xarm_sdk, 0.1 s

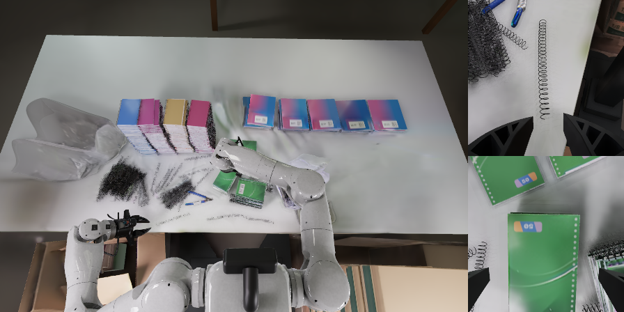R 452 59 121, 11 -5 -99, -46 -89 0, 89. L 213 410 67, 21 -61 -77, -95 -32 0, 34. Camera 58 47 1235, 39 -1 -92, 0 -100 2
right.set_servo_cartesian([451.5, 58.8, 121.0, -179.8, -6.8, -27.3])
right.set_gripper_position(846)
left.set_servo_cartesian([213.4, 409.8, 66.8, 179.8, -39.9, -70.9])
left.set_gripper_position(326)

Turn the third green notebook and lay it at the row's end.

right.set_servo_cartesian([456.0, 57.3, 97.6, -179.9, -0.6, -28.3])
right.set_gripper_position(850)
left.set_servo_cartesian([213.4, 409.8, 66.8, 179.7, -39.9, -70.9])
left.set_gripper_position(325)
